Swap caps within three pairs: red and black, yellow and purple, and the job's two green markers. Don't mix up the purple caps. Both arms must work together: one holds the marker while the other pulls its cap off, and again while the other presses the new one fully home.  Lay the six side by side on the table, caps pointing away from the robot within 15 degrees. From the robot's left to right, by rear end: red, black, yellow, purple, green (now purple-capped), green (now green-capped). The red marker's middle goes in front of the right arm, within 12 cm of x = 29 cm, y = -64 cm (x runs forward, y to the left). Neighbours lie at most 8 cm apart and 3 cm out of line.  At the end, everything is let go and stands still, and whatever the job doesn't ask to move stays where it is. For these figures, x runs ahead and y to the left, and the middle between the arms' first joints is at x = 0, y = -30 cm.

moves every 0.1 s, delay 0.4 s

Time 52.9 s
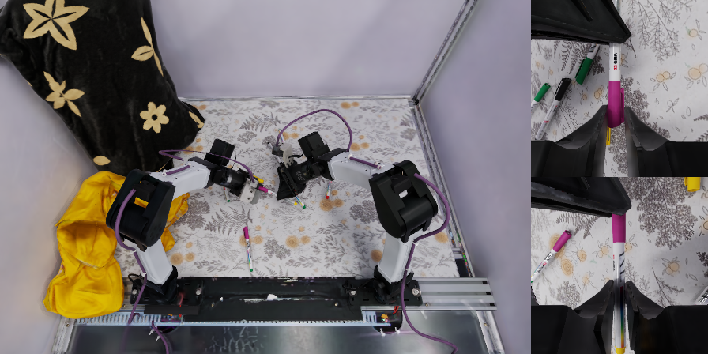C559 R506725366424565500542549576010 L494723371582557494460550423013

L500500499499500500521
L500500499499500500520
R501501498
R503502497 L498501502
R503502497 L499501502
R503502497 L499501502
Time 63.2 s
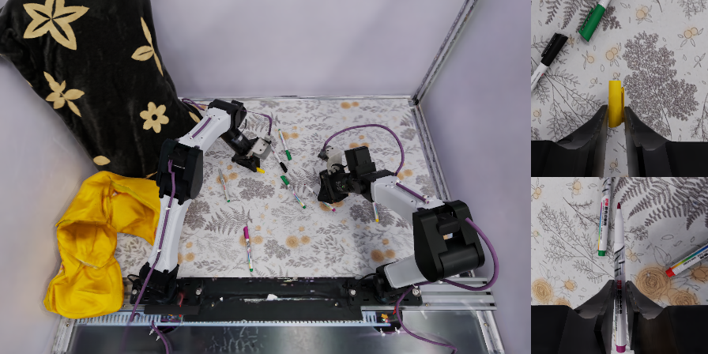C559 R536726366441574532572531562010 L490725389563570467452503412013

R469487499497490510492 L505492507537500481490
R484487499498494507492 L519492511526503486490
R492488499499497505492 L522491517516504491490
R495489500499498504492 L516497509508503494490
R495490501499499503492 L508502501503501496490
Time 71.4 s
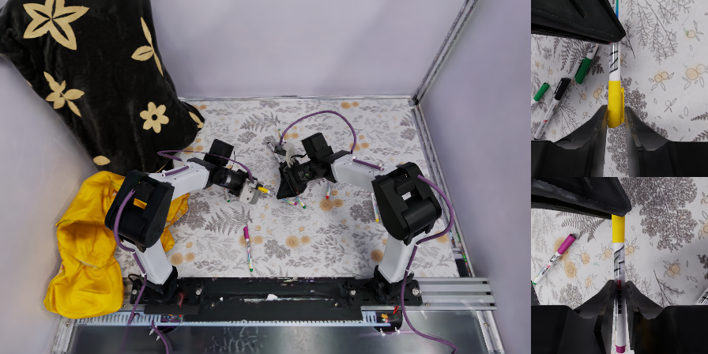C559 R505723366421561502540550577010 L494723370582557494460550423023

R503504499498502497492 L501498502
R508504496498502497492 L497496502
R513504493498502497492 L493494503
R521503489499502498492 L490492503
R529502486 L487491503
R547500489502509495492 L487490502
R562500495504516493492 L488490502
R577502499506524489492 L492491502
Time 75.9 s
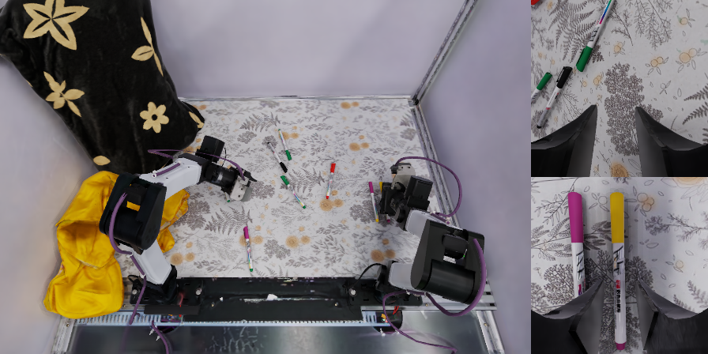C559 R596737366500571570600499500029 L488720370582557494460550423034

R500456501
R500446504
R488463502498497501508
R475485497495495502508
R451500497494490503506
R432502502495486502500
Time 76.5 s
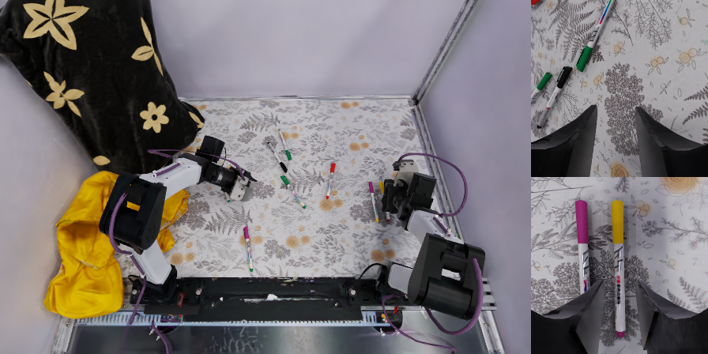C559 R596729366501569572600498500029 L488720371582557494460550423034

R420497508497485502500
R418495510498486502500
R419493514499487502500
R420490518501488502500
R418487522503488503500
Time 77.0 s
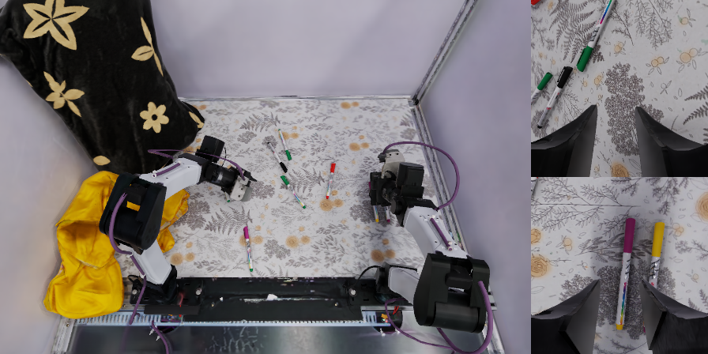C559 R581723368490571570599498516036 L488720371582556494460550423034

R416486524504488504500
R418492524504490504500
R420500523504491504500
R440509519504496504500
R457513516504500504500
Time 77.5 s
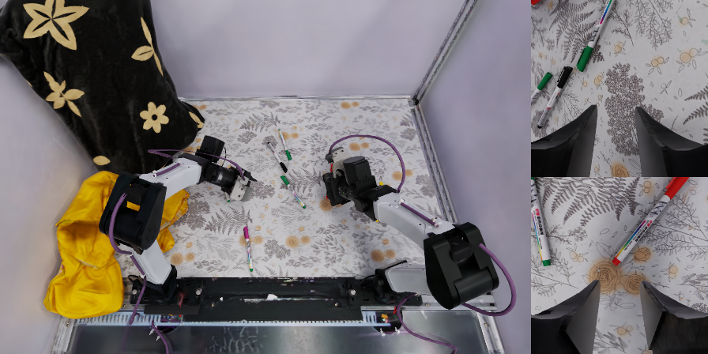C559 R547724370472574561590499543036 L488720371582556494460550423034

R477504514504504504500
R485495513504505504500
R489489512504504504500
R490488511504503504500
R490489509503502504500
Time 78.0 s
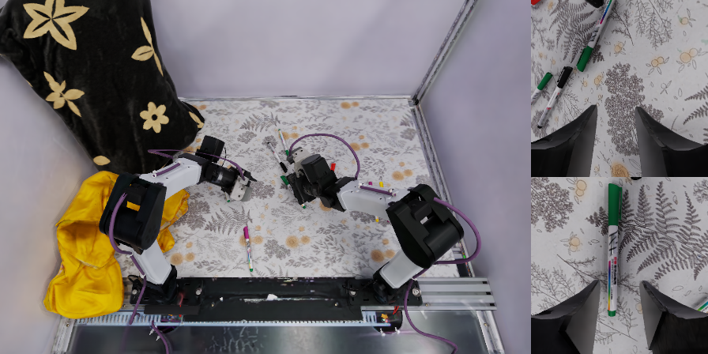C559 R524731374464574556584499555036 L488720371582556494460550423034

R491490508503502503500
R492491506502502503500
R494495504
R498500501
hold
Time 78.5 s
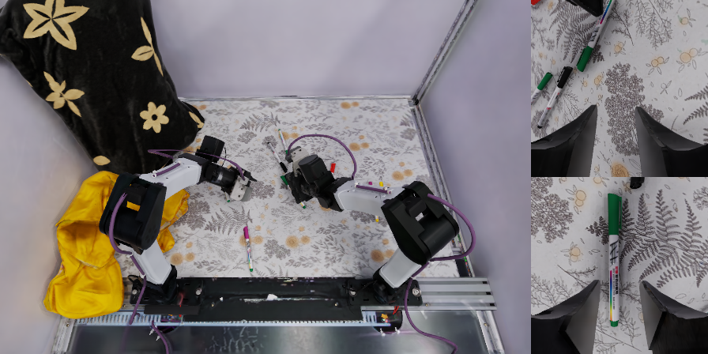C559 R522731375464573559585499553036 L488720371582556494460550423034

R501502499
hold
hold
R500510499
R500519498
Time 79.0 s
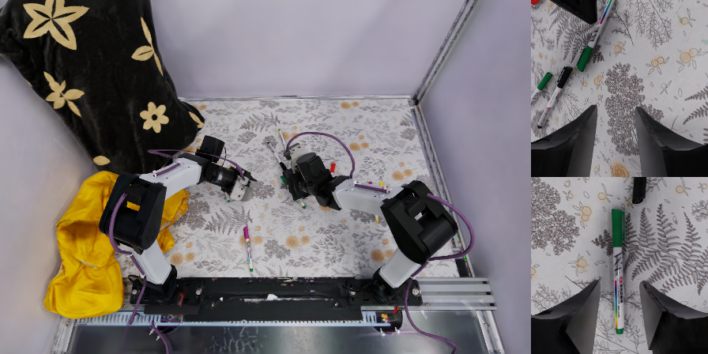C559 R520729377464571560586500551036 L488720371582556494460550423034

R500524497
R502527495499499499500
R502522495
R501516497
R501510497
R502507496
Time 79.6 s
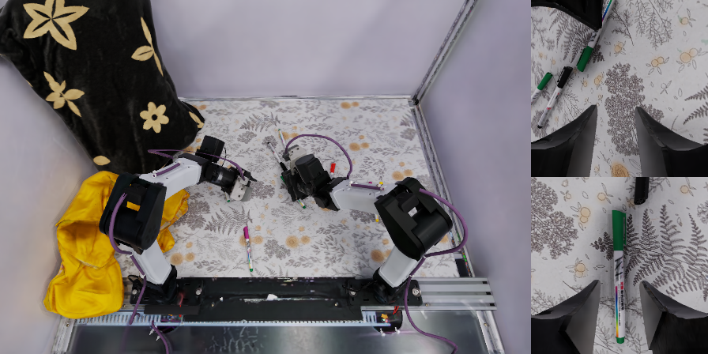C559 R520733377463571560586500552036 L488720371582556494460550423034

R503507494
R504507493
R505508493
R504507494
R502503497
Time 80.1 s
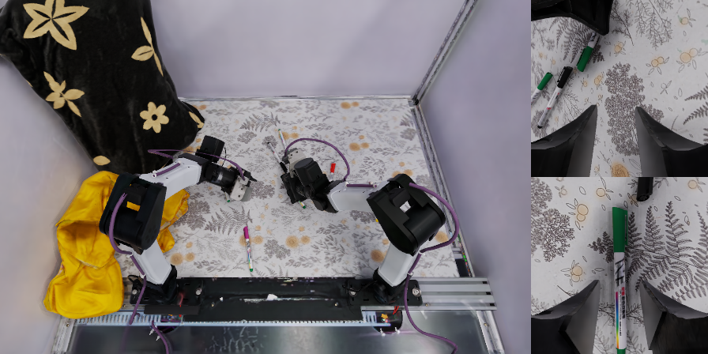C559 R519736378463570561586500552036 L488720371582556494460550423034

hold
hold
hold
R500500500500499500464
R500500500501499500464
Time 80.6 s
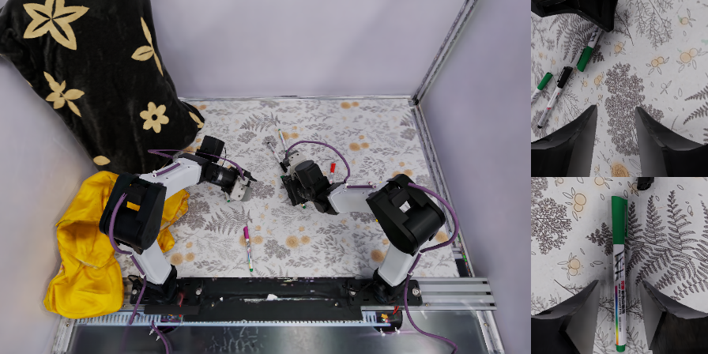C559 R520738376464571560586500552036 L488720371582556494460550423034

R500500500500499500478
R500500500500499500492
R500500499500499499492
R500500499500500499492
R500484499
R500467499
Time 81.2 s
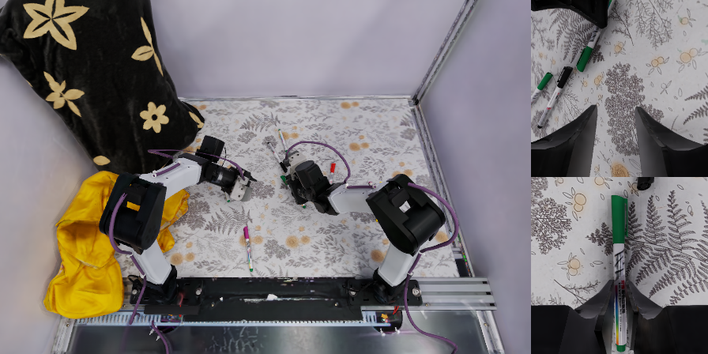C559 R520738376463571560586500552009 L488720371582556494460550423034

R500451500
R498437503
R493450500499495504492
R492473493494491505492
R486495483484480511492
R478502477478472516492
R470499478475466522492
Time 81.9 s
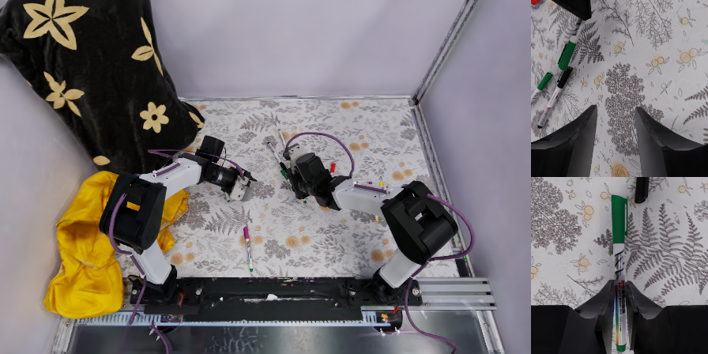C559 R519726377463570561585500552009 L488720371582556494460550423034

R463498474473462525492
R466497472477465523492
R472494473481471520492
R483490478487480514492 L501495498501499503512
R490487487492488510492 L501490496503499506512
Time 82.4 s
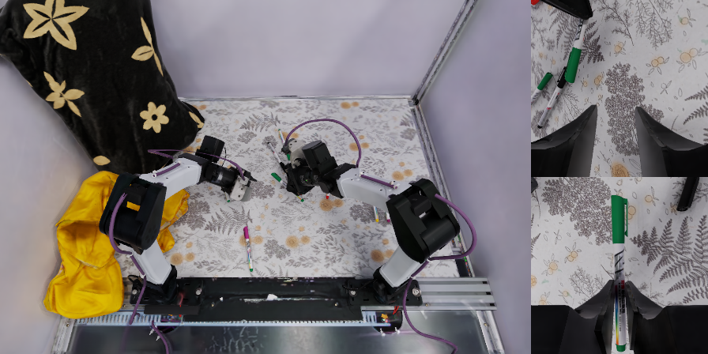C559 R513724373440572536569523568009 L488720371582556494460550423034

R495488494496493506492 L507497498503498506509
R498490497497496504492 L512507499502498505500
R499492499498498503492 L514519500499498504500
R499492500498498503492 L513525503498497504500
R499494501 L507526503497497504500
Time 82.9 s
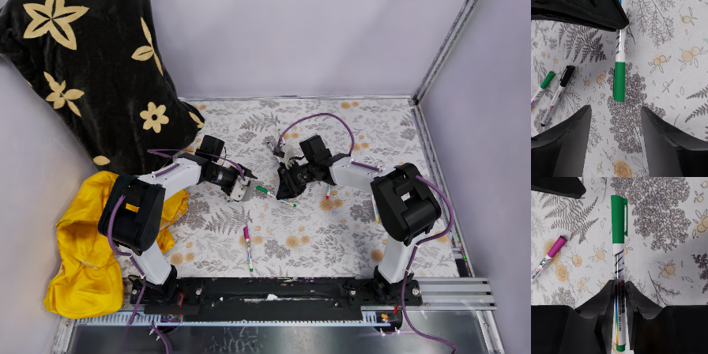C559 R505726366423564505544546577009 L488718371582557496460552424045

R499496500 L503523501496497504500
L499518499497498504500
R501502498 L498516498497498503500
R501502499 L498516497496498503500
L498516497496498503500
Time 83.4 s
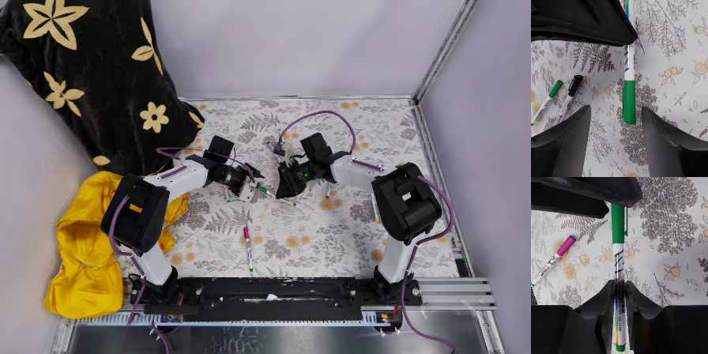C559 R505723366421561502540549578009 L494719372581559497459553426045

L498516496496499503500
L498512495497499503500
L498508495
L498504497
hold
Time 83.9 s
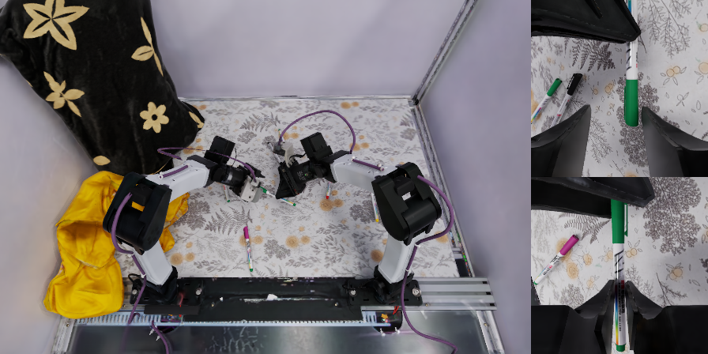C559 R505723366421561501539550577009 L494721372580559498459553425045

hold
hold
L500499500500500500460
L500499500500500500460
L500499500500500500467
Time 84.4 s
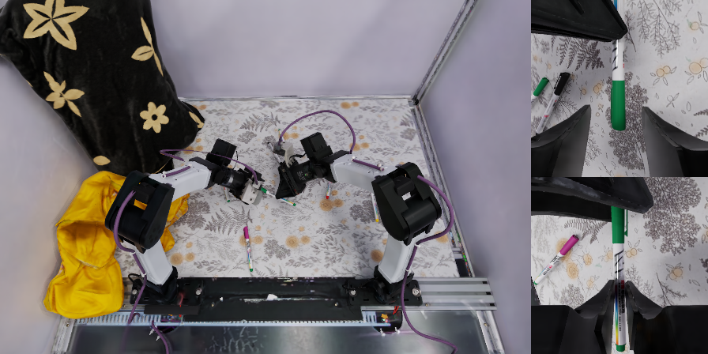C559 R505723366421561501539550577009 L493724371579561497459550424045

L500498500501500499489
L500498500500500499489
L500498500500500500489
R503504497498501498492 L496499503501499501490
R507507493496501497492 L493500506501498502490
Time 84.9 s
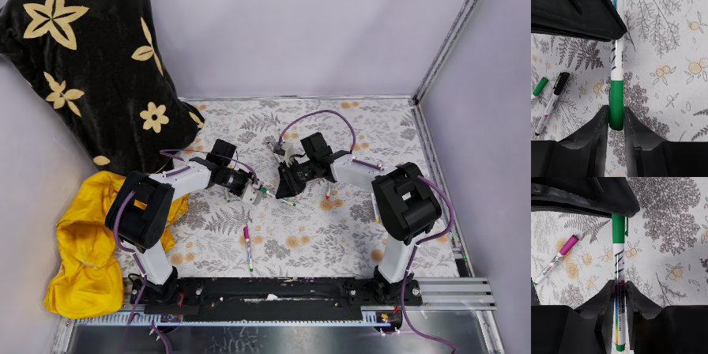C559 R505723366421561501539550577009 L493724371579561497459550424012

R511511489494502495492 L489502510502496503490
R515514485491502494492 L486503512503495504490
R518516482490502493492 L483504514503494505490
R520518480488503492492 L481504516503494506490
R522519478488503491492 L478504518504493506490
R523520476487503490492 L476505519504492507490
R523519476487503490492 L477504519504493506490
R517513479490502492492 L486501514504496504490
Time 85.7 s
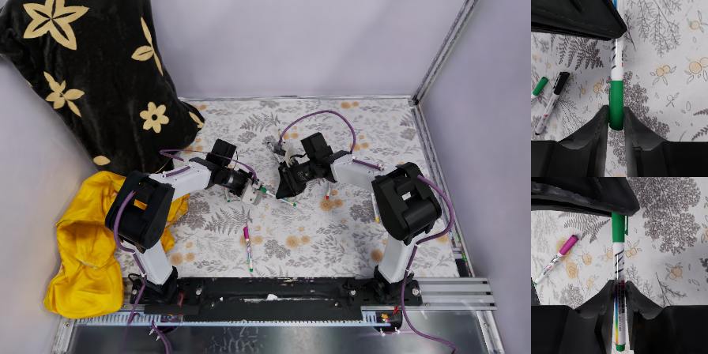C559 R505723366420561501539550577009 L493724371579562497459550424012

R512506487495501495492 L492499508503499502490
R508501492498500497492 L494498506
R505493499504499501492 L497496502501503498490
R502487504509499504492 L499494498499506496490
R500482508511498506492 L502492494498508494490
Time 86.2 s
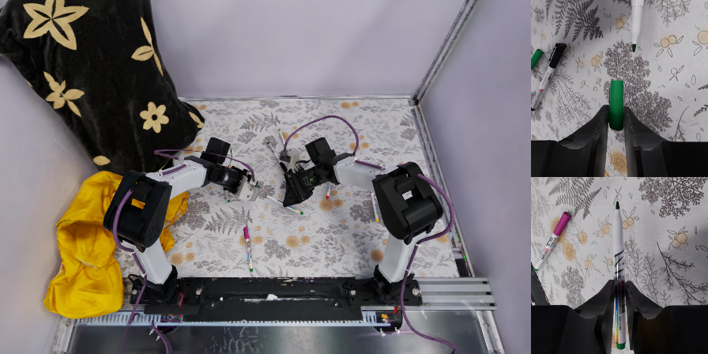C559 R511728361425566496545556570010 L487726375575566504462549422012

R497476511514498508492 L506491491496509493490
R495477511512498507492 L507491494497508494490
R495481506509498506492 L507491497498506495490
R496486502505498504492 L505493499499504496490
R498488500504498503492 L503493501499503497490
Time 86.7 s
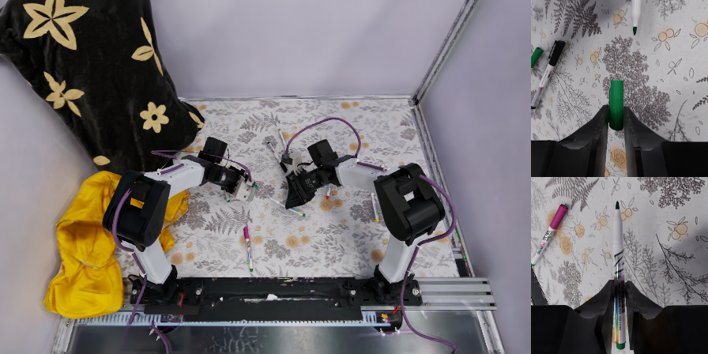C559 R512729361425566497545554571009 L486726375576565503460549423012

R498489500503499503492 L503494501499502497490
R498489499503499503492 L503494501499502497490
R498490499502499503492 L503495502499501497490
R498492500502499502492 L502497501
R499497500
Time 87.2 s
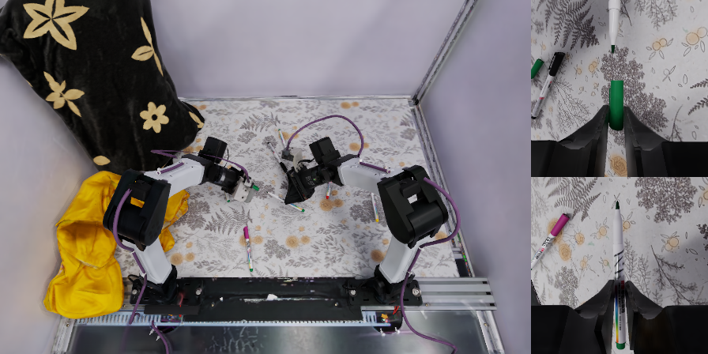C559 R512726363423564501542550575009 L487725374578563498458549424012

hold
hold
hold
hold
R511501500500504498492 L497502501495500503490
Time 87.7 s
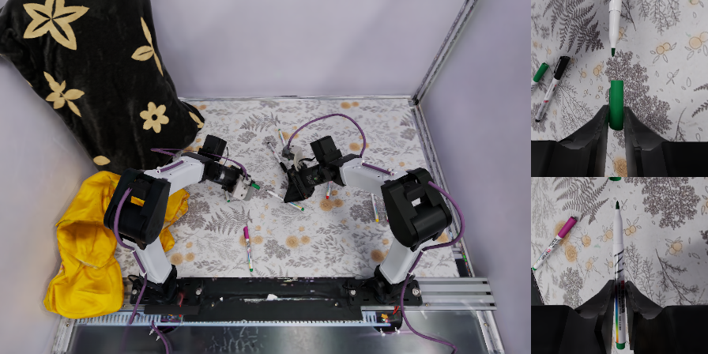C559 R511723363421562501540550577009 L487723374579561497459550424012

R521502501501507497492 L495503500489500506490
R545503501503515493492 L490508499476500513490
R563503505505521490492 L485513494465499519490
R578505507506526486492 L482523488462499521490
R585507508506529483492 L478532479462499521490
R588511505504530481492 L478535472472500517490
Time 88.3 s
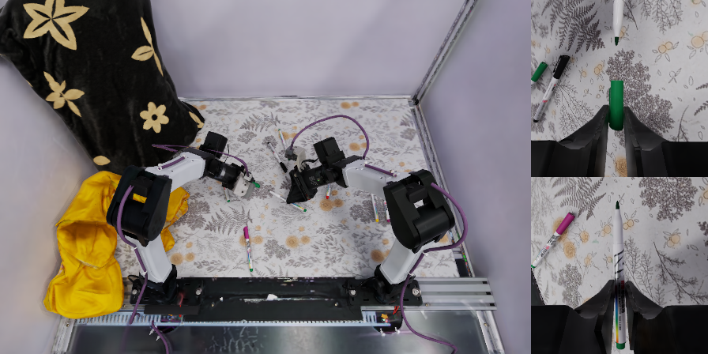C559 R515724362422562504543550576009 L488723376578562494458545421012

R590514501503530480492 L482533475482501513490
R591515499502530480492 L486524481491501509490
R592516498501530481492 L490520488496501506490
R592515497501530481492 L491516490497501505490
R591515497501530481492 L491515490497501505490
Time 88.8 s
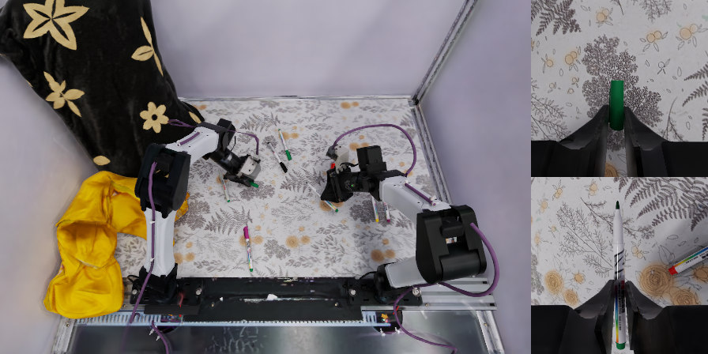C559 R544722365436569535572536560009 L486731378568567471454508411012

R590513497501529482492 L492514491498501505490
R590511499502529482492 L492512491498501505490
R578514502502524484492 L492511491498501505490
R564519502502519486492 L492512491498501505490
R540527502500511490492 L493510493498501504490
